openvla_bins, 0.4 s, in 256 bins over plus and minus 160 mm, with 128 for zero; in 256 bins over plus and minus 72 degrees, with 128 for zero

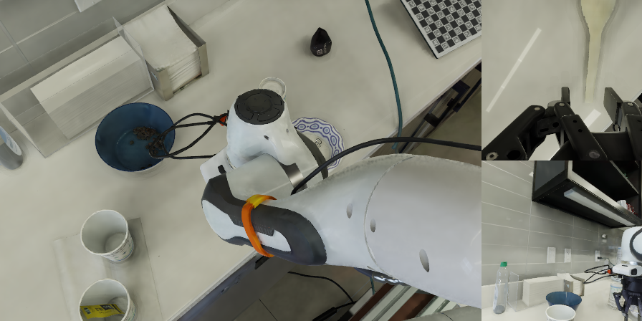R 16 85 885, -3 46 89, 96 25 -9, 42. Camera 882, 0 -45 -89

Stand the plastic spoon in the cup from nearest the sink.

129 128 128 128 128 127 121
